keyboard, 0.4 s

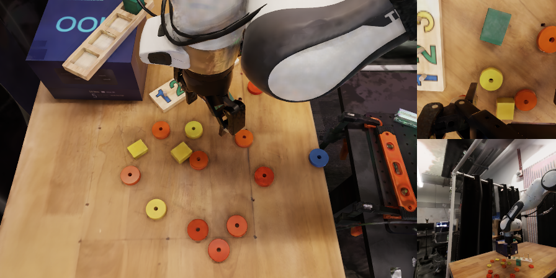R 1 481 289, 1 100 0, 66 0 -75, 82. Camera 552, 0 89 45, 100 0 0

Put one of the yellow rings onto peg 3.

> a11 f7 s4
